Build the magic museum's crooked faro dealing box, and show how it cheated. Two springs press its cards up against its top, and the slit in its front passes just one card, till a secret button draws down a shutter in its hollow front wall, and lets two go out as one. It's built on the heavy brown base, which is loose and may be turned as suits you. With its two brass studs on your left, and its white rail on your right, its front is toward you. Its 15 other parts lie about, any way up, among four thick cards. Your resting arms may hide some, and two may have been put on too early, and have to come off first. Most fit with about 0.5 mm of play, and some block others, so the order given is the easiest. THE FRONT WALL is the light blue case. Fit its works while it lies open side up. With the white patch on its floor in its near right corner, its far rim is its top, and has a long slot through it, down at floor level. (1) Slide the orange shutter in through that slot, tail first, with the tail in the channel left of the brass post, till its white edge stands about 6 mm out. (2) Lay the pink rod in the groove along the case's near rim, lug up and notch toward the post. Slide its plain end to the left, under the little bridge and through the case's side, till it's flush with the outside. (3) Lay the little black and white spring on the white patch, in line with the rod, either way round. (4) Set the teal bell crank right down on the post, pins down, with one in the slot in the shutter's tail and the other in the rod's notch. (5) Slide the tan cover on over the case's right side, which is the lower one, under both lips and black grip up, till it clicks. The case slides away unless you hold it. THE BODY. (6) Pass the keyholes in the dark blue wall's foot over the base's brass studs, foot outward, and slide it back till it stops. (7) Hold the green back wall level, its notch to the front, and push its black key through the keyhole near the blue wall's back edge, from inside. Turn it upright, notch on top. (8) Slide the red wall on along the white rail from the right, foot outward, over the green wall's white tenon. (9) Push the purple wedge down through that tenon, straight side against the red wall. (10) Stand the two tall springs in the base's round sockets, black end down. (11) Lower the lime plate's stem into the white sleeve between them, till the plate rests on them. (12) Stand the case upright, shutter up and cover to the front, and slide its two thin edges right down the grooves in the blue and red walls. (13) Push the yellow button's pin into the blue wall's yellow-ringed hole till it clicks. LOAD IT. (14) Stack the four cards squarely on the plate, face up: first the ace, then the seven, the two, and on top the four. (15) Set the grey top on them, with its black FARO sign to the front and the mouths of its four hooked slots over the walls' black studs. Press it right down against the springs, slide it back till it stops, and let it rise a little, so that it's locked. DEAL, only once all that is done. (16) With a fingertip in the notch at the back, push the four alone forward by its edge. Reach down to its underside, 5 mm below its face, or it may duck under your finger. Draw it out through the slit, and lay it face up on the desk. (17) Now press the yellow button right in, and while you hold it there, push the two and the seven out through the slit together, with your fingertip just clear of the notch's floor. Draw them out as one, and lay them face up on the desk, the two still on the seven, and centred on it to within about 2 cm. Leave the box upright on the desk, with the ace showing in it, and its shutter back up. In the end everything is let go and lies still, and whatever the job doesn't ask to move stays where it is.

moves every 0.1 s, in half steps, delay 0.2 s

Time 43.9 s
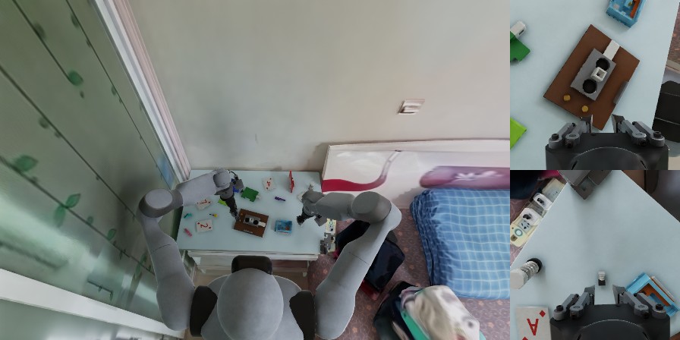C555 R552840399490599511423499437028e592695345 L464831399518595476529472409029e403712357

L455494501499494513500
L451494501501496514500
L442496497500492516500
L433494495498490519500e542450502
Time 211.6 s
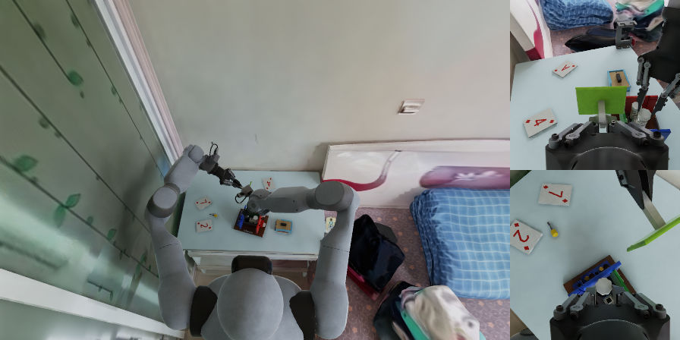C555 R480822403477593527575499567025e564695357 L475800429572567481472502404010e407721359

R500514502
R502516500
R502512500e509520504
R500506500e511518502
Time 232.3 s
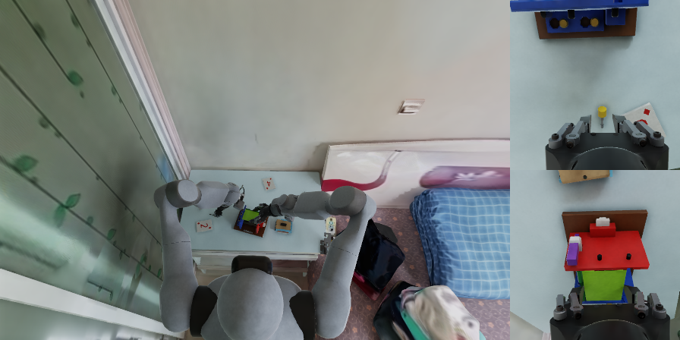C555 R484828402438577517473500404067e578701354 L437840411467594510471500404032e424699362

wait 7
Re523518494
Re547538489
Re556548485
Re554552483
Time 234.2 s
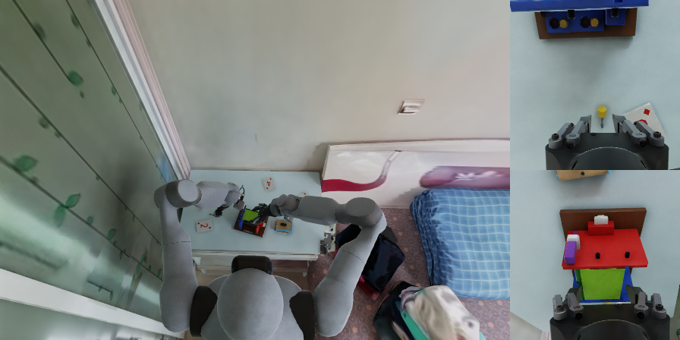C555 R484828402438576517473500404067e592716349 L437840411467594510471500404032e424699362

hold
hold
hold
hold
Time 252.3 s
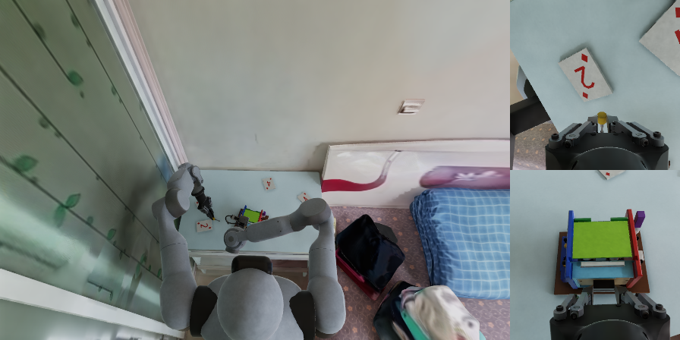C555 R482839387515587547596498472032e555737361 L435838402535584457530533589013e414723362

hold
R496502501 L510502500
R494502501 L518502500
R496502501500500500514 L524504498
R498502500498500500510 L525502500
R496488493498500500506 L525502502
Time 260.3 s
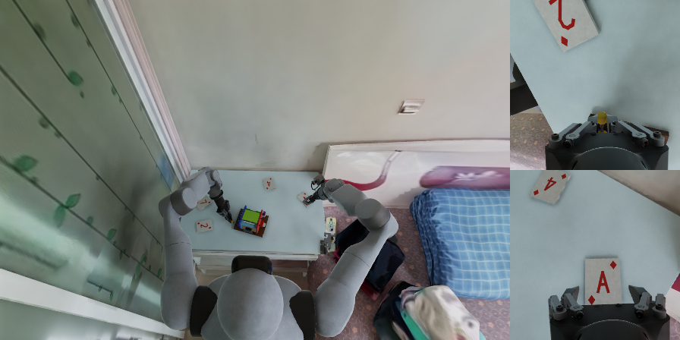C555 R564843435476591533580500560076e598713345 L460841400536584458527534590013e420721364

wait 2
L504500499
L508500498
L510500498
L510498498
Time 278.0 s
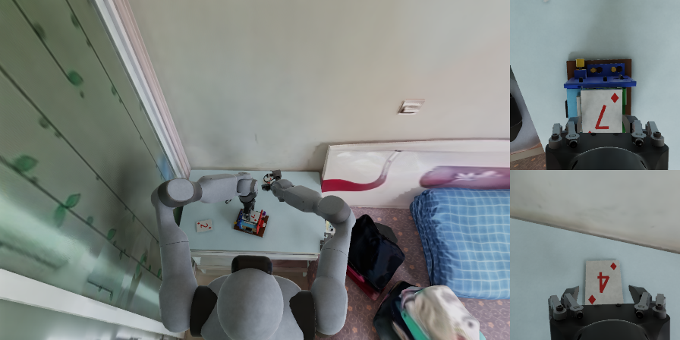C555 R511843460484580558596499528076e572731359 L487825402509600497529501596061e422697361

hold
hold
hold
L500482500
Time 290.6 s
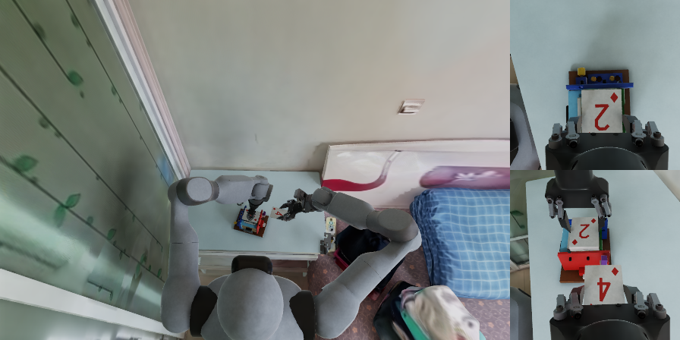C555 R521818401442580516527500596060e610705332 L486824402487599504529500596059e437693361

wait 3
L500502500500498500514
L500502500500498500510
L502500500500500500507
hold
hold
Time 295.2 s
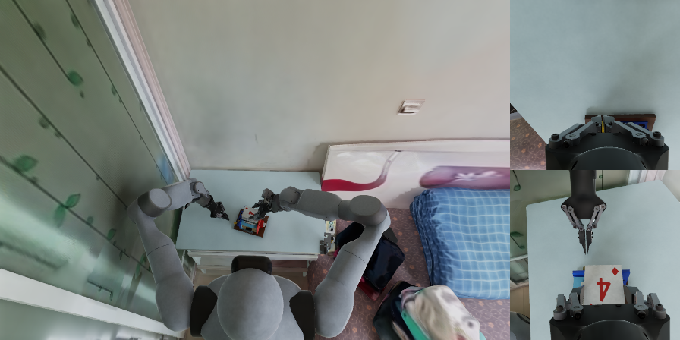C555 R485819402441579516526499596060e592710348 L457839402552584484529500596004e399710355

hold
hold
hold
R500506500
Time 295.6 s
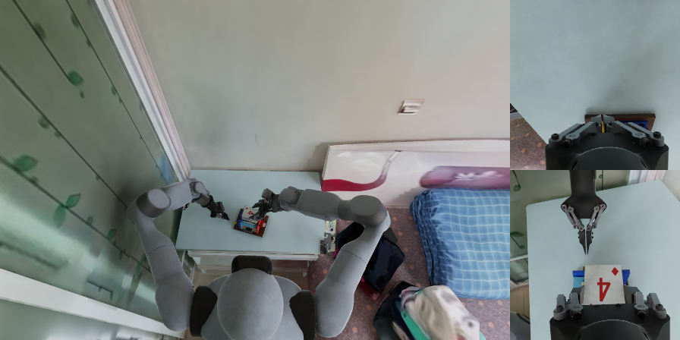C555 R485819402441579516526499596060e592710348 L457839401552584484529500596004e399710354

R500510500
R500512500
R499512502
R500508502
R500506502
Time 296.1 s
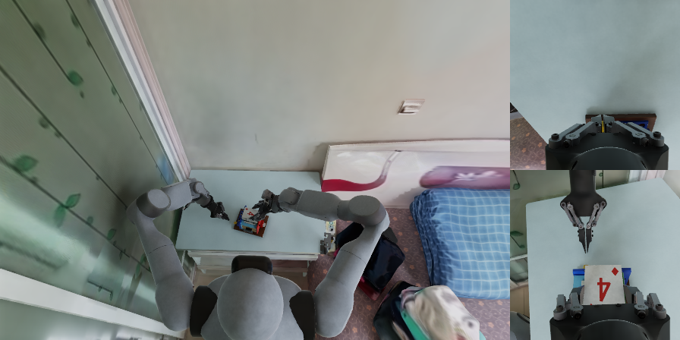C555 R485821401442579516527500596060e592711349 L457839401552584484529500596004e399710354

R501508504
R500510502
R500508502
hold
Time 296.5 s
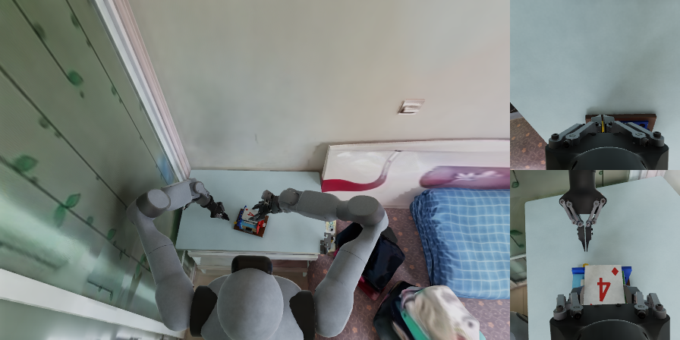C555 R485823401442579516527500596060e592712349 L457839401552584484529500596004e399710354

hold
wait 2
R500500500500500500514
R500500500500500500510
R500500500500500500506
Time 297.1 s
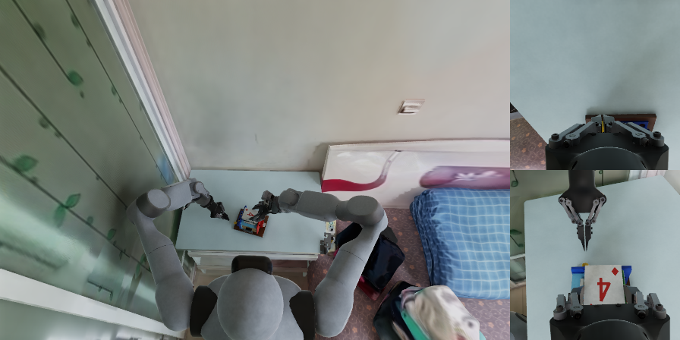C555 R485823402441579516526500596061e591712349 L457839401552584484529500596004e399710354

hold
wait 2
R504488499
R506474499
R521438495501500504500
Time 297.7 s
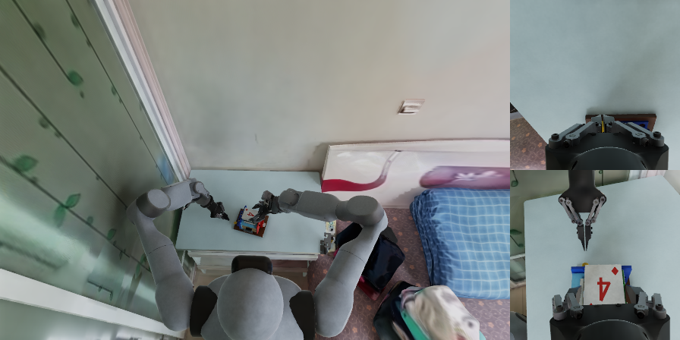C555 R485823401442580516526500596069e593711348 L457839401552584484529500596004e399710354

R537412491501498506500
R551402490502498508466
R556406485502498510466
R564438483502498508477
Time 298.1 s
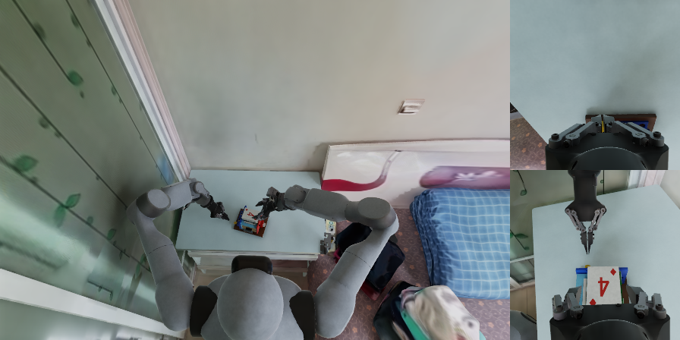C555 R492808400439577516525500597058e600705341 L457839401552584484529500596004e399710354

R566464482502498508494
R567476480501498506500e555508439
R540484488
R536490489501500504500
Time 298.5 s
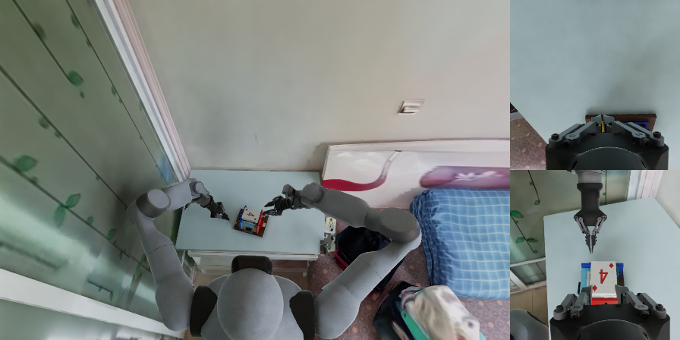C555 R506800396435574515523500597035e611702330 L457839401552584484529500596004e399710354

R553492481501498506500
R572494483501500506500
R542496488
R541496490501500504500
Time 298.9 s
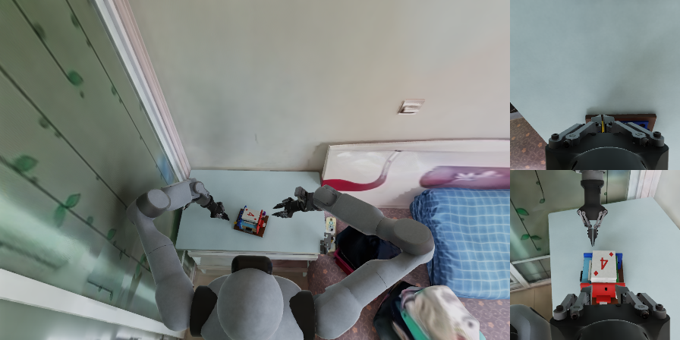C555 R516798393432572515522500597035e618704320 L457839401552584484529500596004e399710354

R555494483501498506500
R572498483501500506500
R543496492
R543496492501500504500
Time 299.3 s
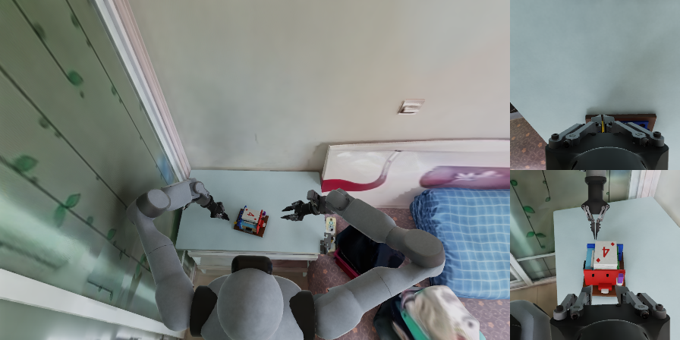C555 R526798389430570515521500598035e623706312 L457839401552584484529500596004e399710354

R558494484501498506500
R577500486501502506500
R544498494
R544496494501500504500
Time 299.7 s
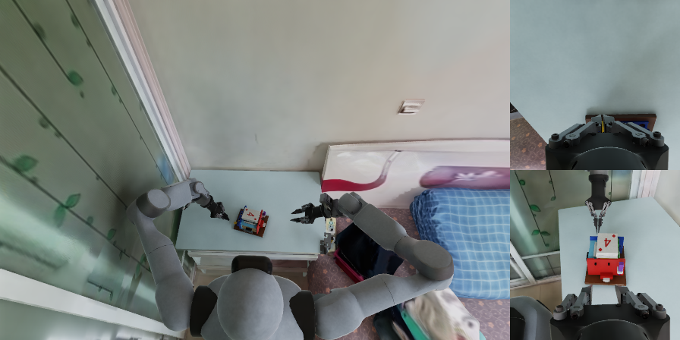C555 R537798386427567514520501598035e627708304 L457839401552584484529500596004e399710354

R556494485501496506500
R577500486501502506500
R546498493
R546496493501500504500
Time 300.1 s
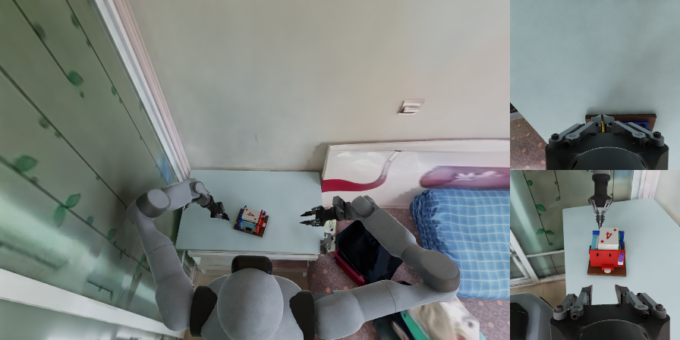C555 R548798383425565514519501598035e629711297 L457839401552584484529500596004e399710354

R556494485503496505500
R577500486503502505500
R545498491
R546500493501500504500
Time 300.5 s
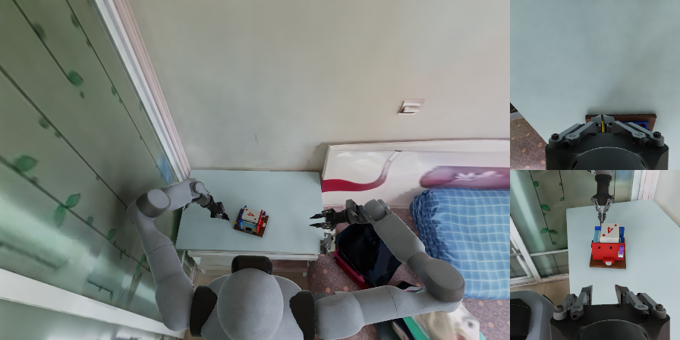C555 R559798379423562513517500598035e631713291 L457839401552584484529500596004e399710354

R556498487501498506500
R575506486501502506500
R547504489
R543516492499500504500
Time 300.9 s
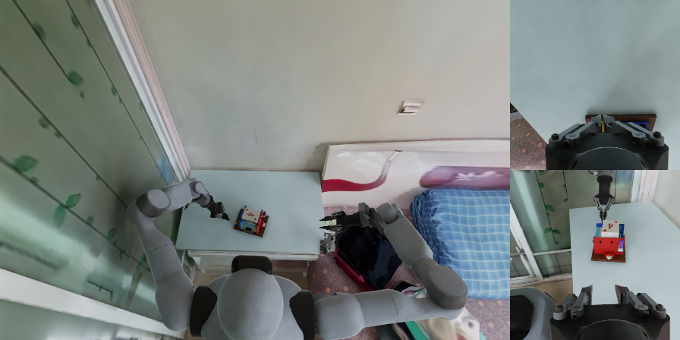C555 R570798377420559513516500599035e632715287 L457839401552584484529500596004e399710354

R550526486501498506500
R566540484499500504500
R552548486499500506500
R541562490501500506500
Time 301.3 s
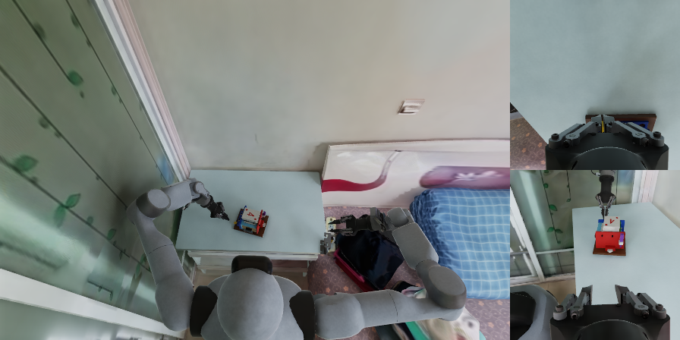C555 R579803374418556513515500599035e631716289 L457839401552584484529500596004e399710354

R536568487499500506500
R525544492
R519546493498500500500
R512552499501498504500
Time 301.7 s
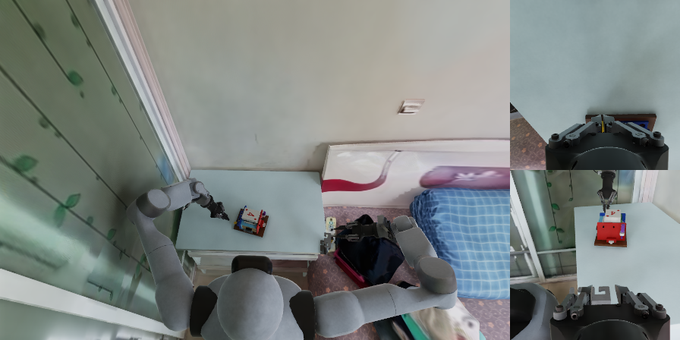C555 R586814372416553513515500599035e630718297 L457839401552584484529500596004e399710354

R515558492499498504500
R517550494e493540522
R512526497e499528502
R506518501
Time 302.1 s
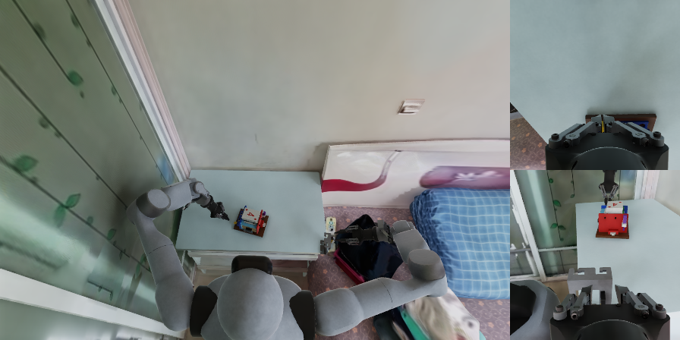C555 R588824372414550512514500599035e628723304 L457839401552584484529500596004e399710354

R506520501501500504500
R505522497
R506520499
R504514501e501524494
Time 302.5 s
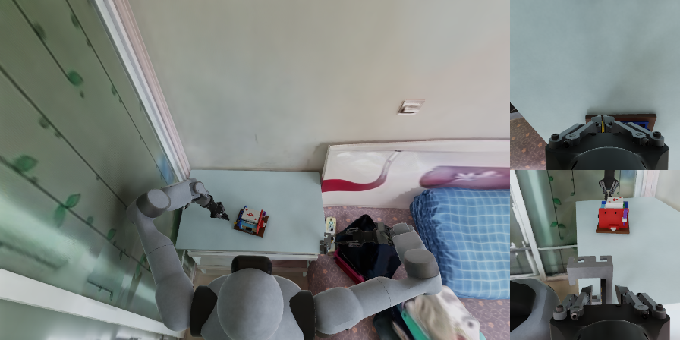C555 R589828371414549512513500599035e627727305 L457839401552584484529500596004e399710354

R502512501e500526492
R505508503502500501500
R508510500
R502510501
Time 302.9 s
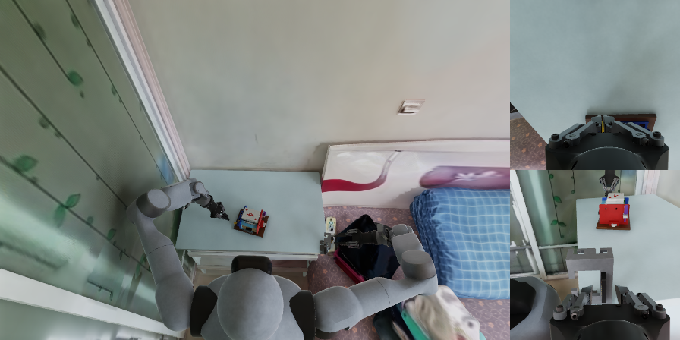C555 R590831371414549512513500599035e627731306 L457839401552584484529500596004e399710354

R500506500
Re500514492
Re502514491
R502496501
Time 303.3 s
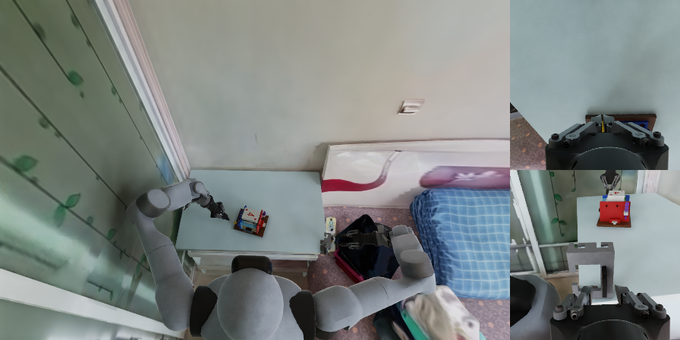C555 R590833371413549511512500599035e626732306 L457839401552584484529500596004e399710354

hold
hold
R502498501
hold
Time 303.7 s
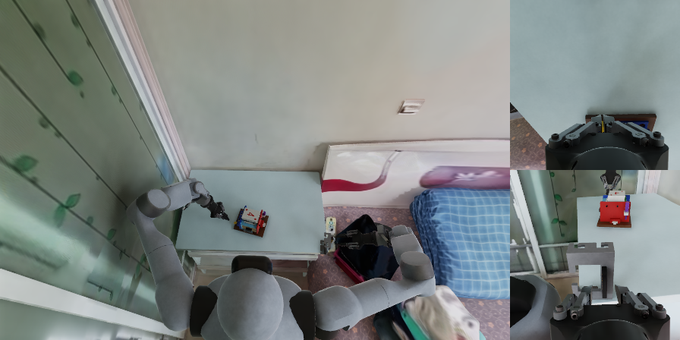C555 R590833371413549511513500599035e627733305 L457839401552584484529500596004e399710354

hold
hold
hold
R496502501
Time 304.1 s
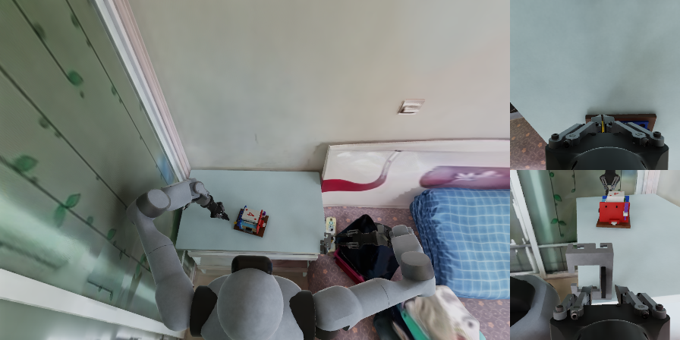C555 R591832371413549512513499599035e627733305 L457839401552584484529500596004e399710354

R492504502
R488506501500500502500
R485508499
R484508502
R484508502e501514494
R485508499e500516492
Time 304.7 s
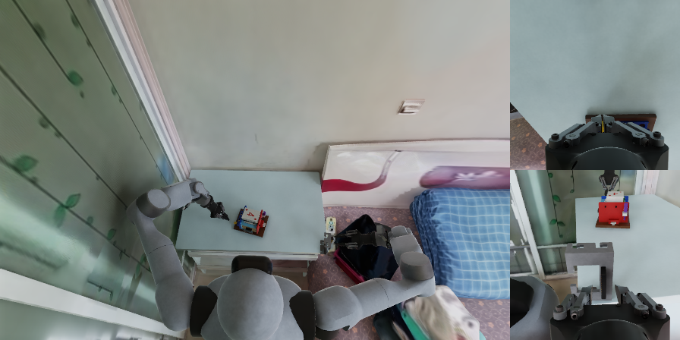C555 R589833372413548513514499599035e627734305 L457839401552584484529500596004e398710354

R486504503 Le488506495
R488504503 Le486506493
R488506501
R488508501
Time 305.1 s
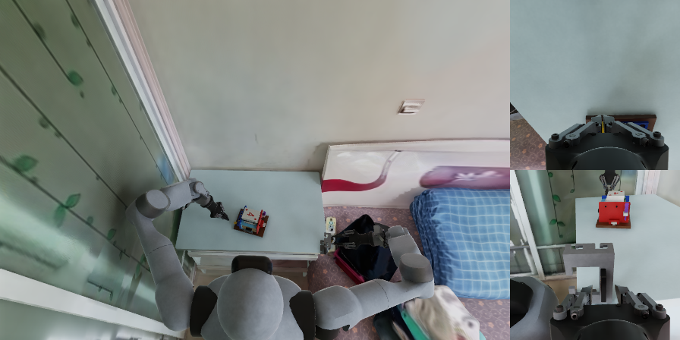C555 R587834372413548512513499599035e627736304 L457839401552584484529500596004e398711354

R489506498498498500465
R491504498498498500465e501510496
R496502499500500500478e501508494
R500500500500500500493
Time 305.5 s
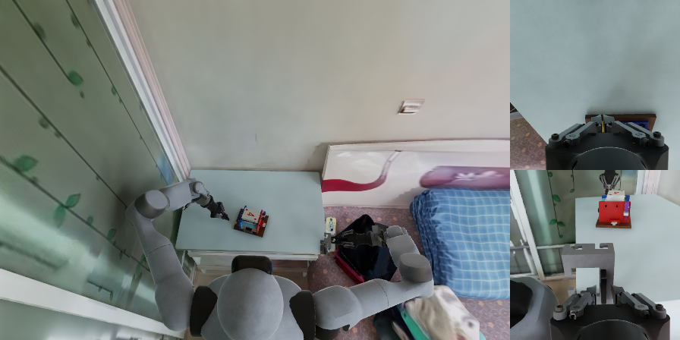C555 R585835372413548511513500599008e627736304 L457839401552584484529500596004e397711354

R500500498500500500493
R498500500500500500493
hold
hold
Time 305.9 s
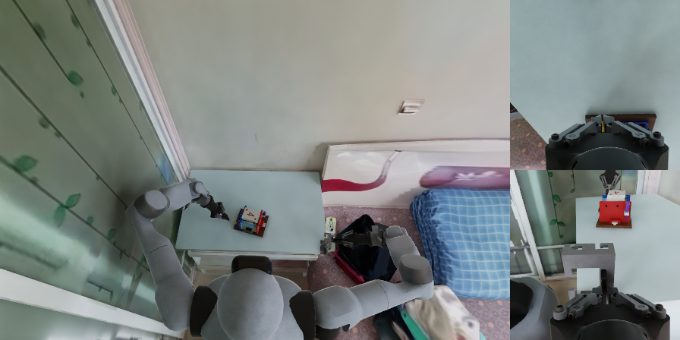C555 R585835372413548512513499599008e627736304 L457839401552584484529500596004e397711354

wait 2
R498474500
R498448500
R471440509513492495493
R439446511524482488493
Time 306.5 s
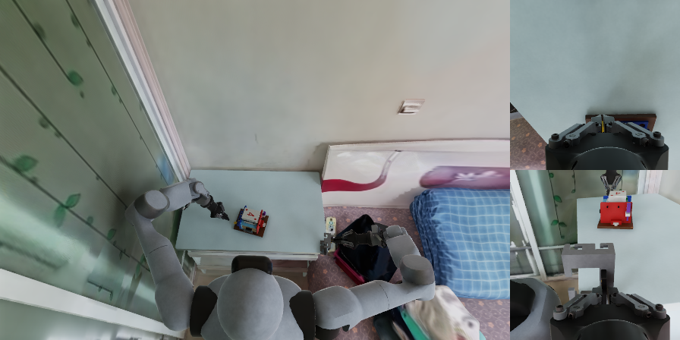C555 R585830372414549511512498599008e628733301 L457839401552584484529500596004e397711354

R420448511528478489493
R426454509528478489493
R456472504517486494493
R454474507517486494493
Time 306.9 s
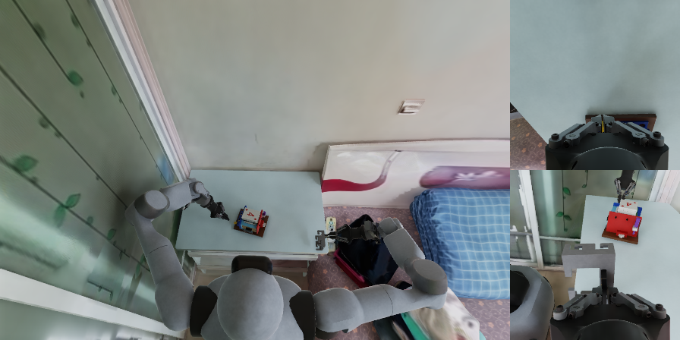C555 R573823373417556509498482598008e630728296 L457839401552584484529500596004e397711354

R446478507524480488493
R429466511528476489493e502502491
R431470510529476491493e501504496
R434476510529476491493
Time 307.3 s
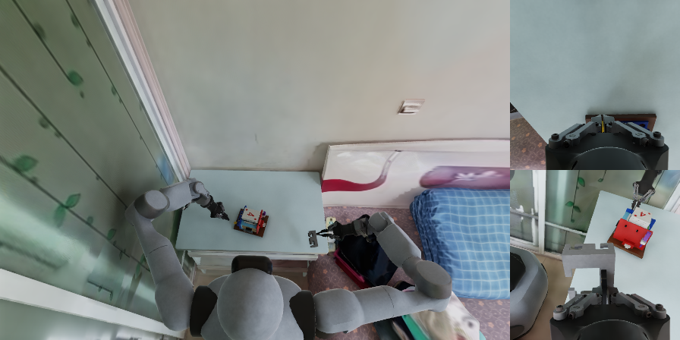C555 R563819375421561507483467593008e631726294 L457839401552584484529500596004e397711354

R436480507526474490493
R433476512526474490493
R435480511528474489493
R437482511529474491493
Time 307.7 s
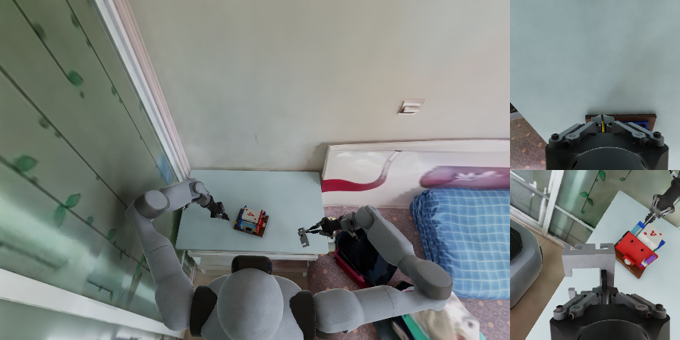C555 R551816377425566506464452580008e630727296 L457839401552584484529500596004e397711354

R438484509527474492493
R442484508527476492493
R445484509527476492493
R447484509527474492493
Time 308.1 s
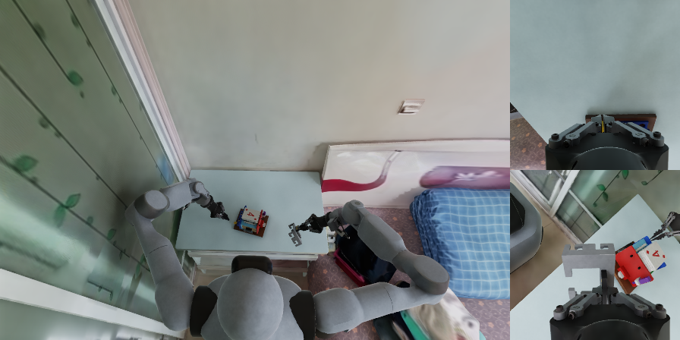C555 R538813380430572507445441558008e629727301 L457839401552584484529500596004e397711354

R447482511529474491493
R448482508529474491493
R450484508527474492493
R452484507527474492493
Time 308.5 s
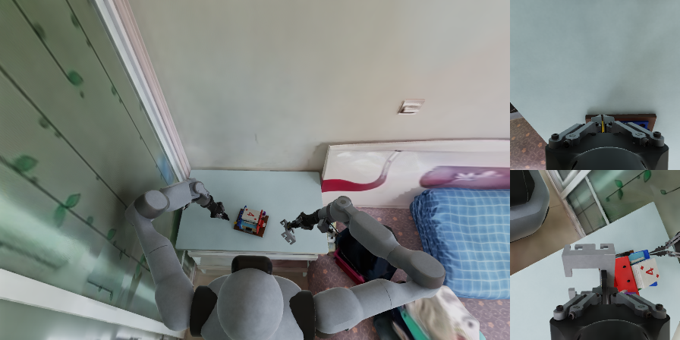C555 R529811382434575509432436537008e628727305 L457839401552584484529500596004e397711354

R452484507527474493493
R452484505527474493493
R454484505527474492493
R454484505525474492493
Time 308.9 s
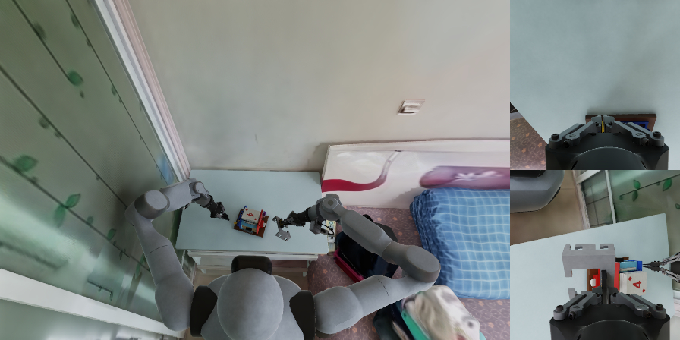C555 R521809384437577513424436510008e626728310 L457839401552584484529500596004e397711354

R454484507525472492493
R456488506525472492493
R456488506524472490493e482482537
R458488504522472491493e479474540
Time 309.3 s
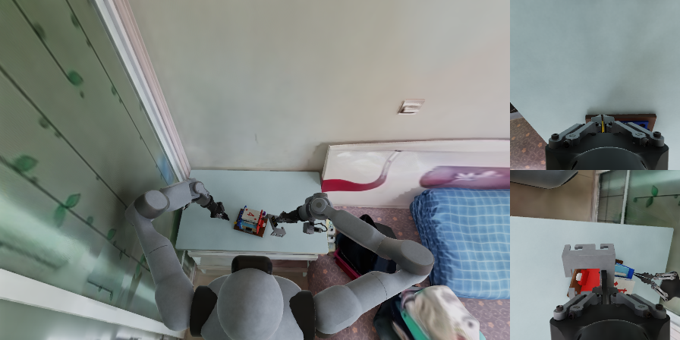C555 R512806386440579515420442483008e623728316 L457839401552584484529500596004e397711354

R460490505522470491493
R462496505522470489493
R461498507520470491493
R461498507520470491493e471470542
